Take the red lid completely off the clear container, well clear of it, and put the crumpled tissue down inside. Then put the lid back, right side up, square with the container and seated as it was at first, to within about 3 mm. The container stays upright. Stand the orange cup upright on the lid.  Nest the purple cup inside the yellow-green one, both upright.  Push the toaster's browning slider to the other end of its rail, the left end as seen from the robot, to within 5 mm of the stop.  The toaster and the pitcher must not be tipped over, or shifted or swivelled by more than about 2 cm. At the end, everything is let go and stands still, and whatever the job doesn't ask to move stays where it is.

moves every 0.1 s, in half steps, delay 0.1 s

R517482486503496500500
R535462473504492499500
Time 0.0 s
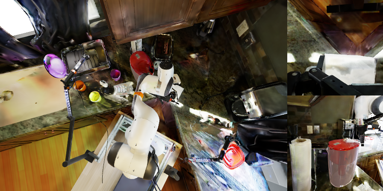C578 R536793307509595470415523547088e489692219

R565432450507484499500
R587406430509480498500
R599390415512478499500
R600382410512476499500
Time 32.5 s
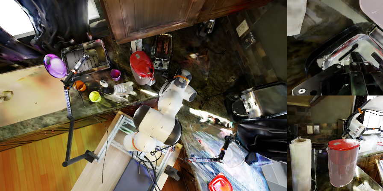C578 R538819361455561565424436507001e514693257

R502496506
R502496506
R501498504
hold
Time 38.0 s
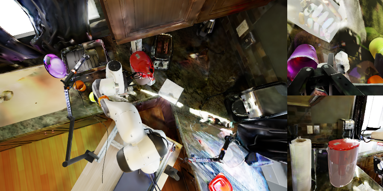C578 R443800330483598495439486422065e498690231

R416532545506478495500
R416536548508476494500
R409538553509474493500
R421530541508480497500
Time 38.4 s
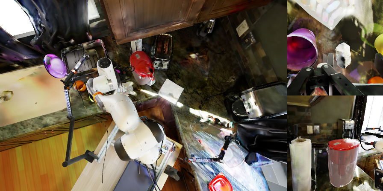C578 R434806336490599496447491416065e495690243

R426542535504484499500
R437546529506486501500
R443550524506486501500
R446546519506488501500
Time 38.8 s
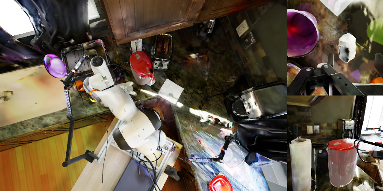C578 R427812341492600497453494412065e492692254

R450536514504490502500
R456528509504492502500
R462522507504494502500
R467520503504496502500
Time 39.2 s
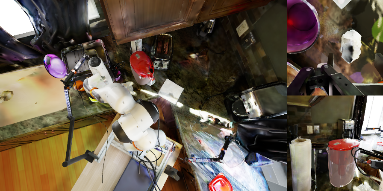C578 R424818343493600497456495410065e491694261

R470518501504496505500
R470516498504496505500
R472516499504496505500
R473514498504496502500
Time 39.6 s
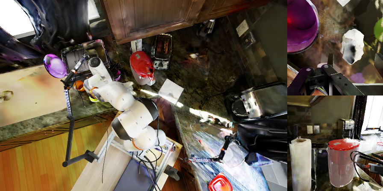C578 R424821343493600497456495410065e490695263

R475508497
R475504497
R475498497504498505500
R476496498504498505500
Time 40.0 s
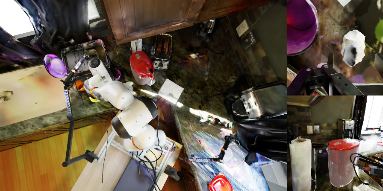C578 R423823343494600497456495410065e490695264

R476496498504498505500
R478496497504498505500
R479498496
R486498495
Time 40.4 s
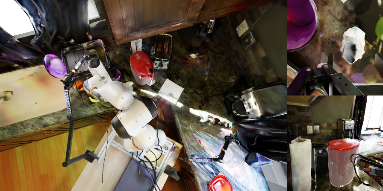C578 R421822343493600499457496410065e490695264

R492500496
hold
hold
hold
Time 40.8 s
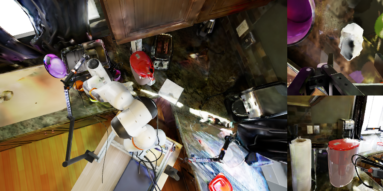C578 R420822343492600499457496410065e490695265

hold
R505522491498502497500
R510538487496502495500
R510540487496502495500
R509544493
R509542498
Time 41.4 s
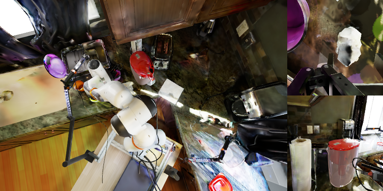C578 R420827341492600496456493411065e489696267

R510538500
R511534501504498495500
R510530503504498495500
R511522504504498495500
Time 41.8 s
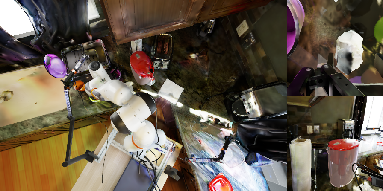C578 R420832341492600496456493411065e488698270

R511520504504498495500
R511518504504498495500
R511520504504498495500
R511518504505498496500
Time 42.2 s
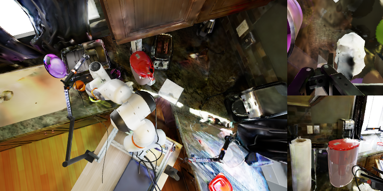C578 R420835340493600496455493411065e488699272

R511514504505498496460
R511508504504498495460
R512504503504498495460
R511502504504498495460
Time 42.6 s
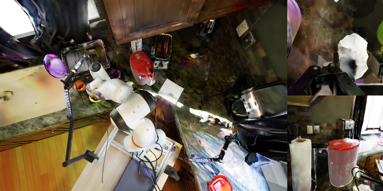C578 R420836340492600496455493411041e488699273

R512502506504498495460
R511502504502498496469
R510502503502498496471
R508500501502500499471
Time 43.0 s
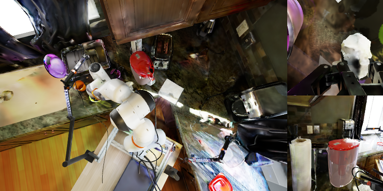C578 R420836341494600497456495410029e487699273

R507500499500500500471
R506500498
R505500496
R503500498
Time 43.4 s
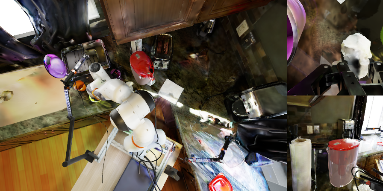C578 R421836341494600498456496410029e487699273

R502500496
R502500496
R502500496
R502500496
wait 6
R500470500
R502442499
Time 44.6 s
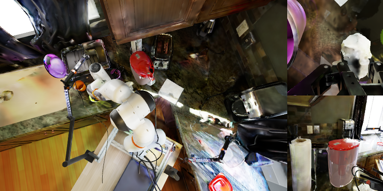C578 R422836341494600498456495410029e488698271

R521402488
R540368476500496500490
R559374462
R573396451503494500490
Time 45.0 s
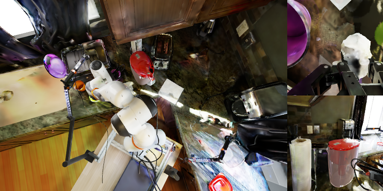C578 R426824340493600496456493410029e490695262

R580422443503494500490
R564448452
R567454456501496502490
R568454457
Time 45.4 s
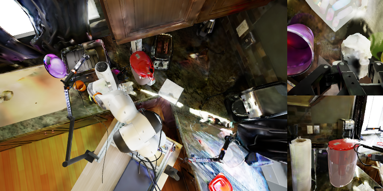C578 R436816333492600497458494409029e494690246

R575452457
R561454465
R562452462502498503490
R565450460
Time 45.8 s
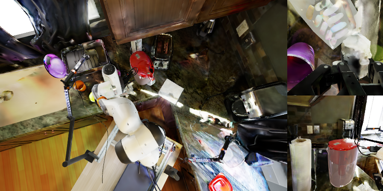C578 R447812328491600497459494409029e497690234

R572448456501500504490
R559452465
R559450465
R562450462
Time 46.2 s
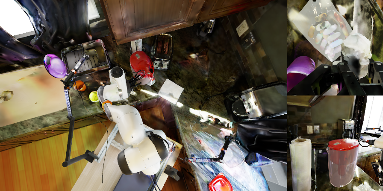C578 R457808322490599497459493409029e500690223

R570446460501502504490
R558452467
R561450468
R564450465
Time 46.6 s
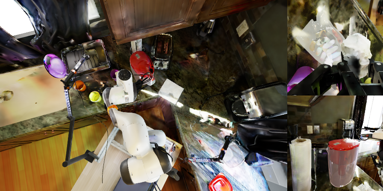C578 R467803317489599496458492410029e503693211

R575448462501502502490
R565454470
R569452469
R575450467503502498490
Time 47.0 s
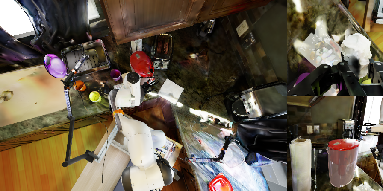C578 R476799312486599496456490411029e504697201

R584448465
R572454472
R576452471503502498490
R579452469
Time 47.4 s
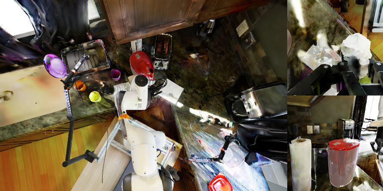C578 R486794307485599496455490411029e505702192

R589448464502502499490
R575454472
R578454470503504498490
R581454467
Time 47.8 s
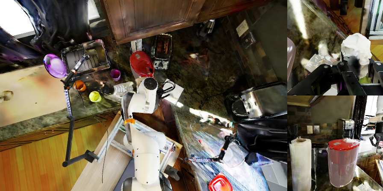C578 R496789303484599497454490412029e503707185

R590450463502504496490
R577454468
R579452469500504497490
R583448466
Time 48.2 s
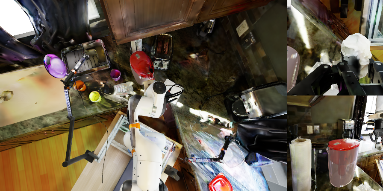C578 R506786298483599498453490413029e501711180

R593442463499504496490
R581446470
R584444468500506497490
R587444462500506497490
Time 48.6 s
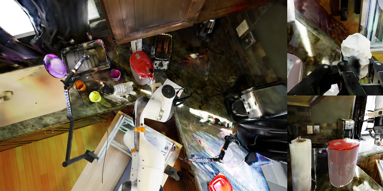C578 R515782293483599498451490413029e499714177

R595440456499506498490
R583446463
R583446460498504497490
R588446457498506497490
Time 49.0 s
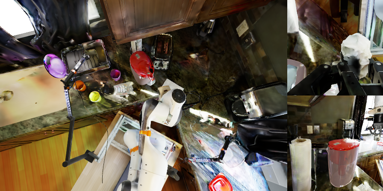C578 R525777288482598499450490414029e496716176

R596442451498506497490
R584448458498506497490
R583446453499506496490
R586446448498506497490
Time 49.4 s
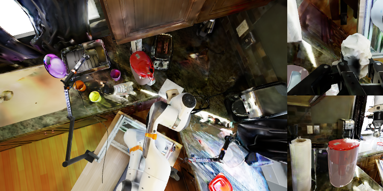C578 R534773282481598500448490415029e495717175

R594444442498508497490
R583450451499506498490
R583450448499506498490
R587450442498506497490
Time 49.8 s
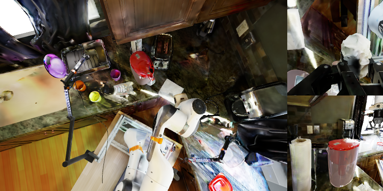C578 R544768276480598502447491416029e494717175

R594446435496508498490
R581452445496508498490
R582452439496508498490
R584452435496508498490
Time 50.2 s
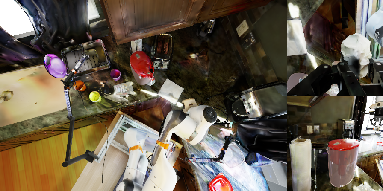C578 R552764269480598504446492417029e494718175

R590450427494508499490
R580454437494508499490
R581454435494508499490
R582454429494508499490
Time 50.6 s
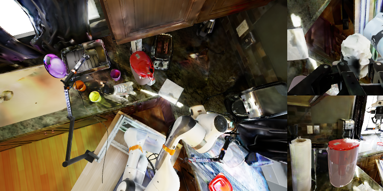C578 R561760261480598506444493417029e494718174

R585452421494510499490
R576458431493510501490
R575456427493510501490
R575456421493508501490
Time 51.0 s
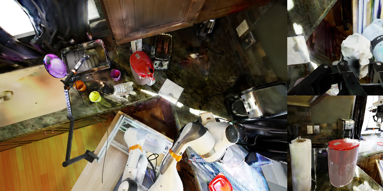C578 R568756253479597508442494419029e495718175

R579454413493510501490
R569458423494508499490
R570458420494510499490
R572458416493510501490
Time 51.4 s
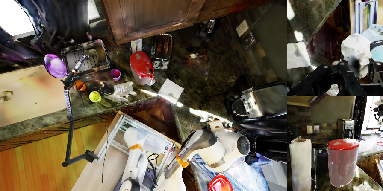C578 R576752244479597510441495420029e497717175

R576456408494510502490
R567460423493510501490
R569460423493510501490
R573460421493510501490
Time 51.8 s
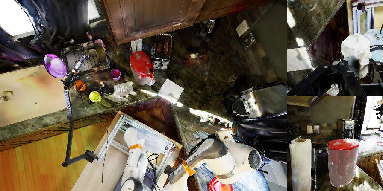C578 R583749234478597512439496421029e498716176

R579458413494510502490
R572462426492508503490
R575462427492508503490
R579462426492508503490
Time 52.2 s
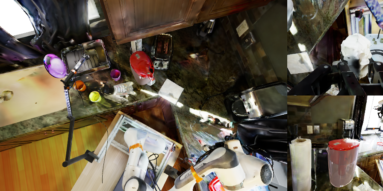C578 R591747225478596515437497422029e502715177

R587460420494510502490
R576462431493510501490
R580466433494510502490
R584468435492510503490
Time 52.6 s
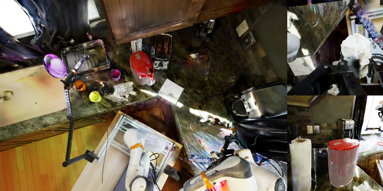C578 R600745217477596518435499424029e508714178

R594472432492512503490
R581472442491510502490e579484533
R586478451491510502490e581490533
R589484458493510501490
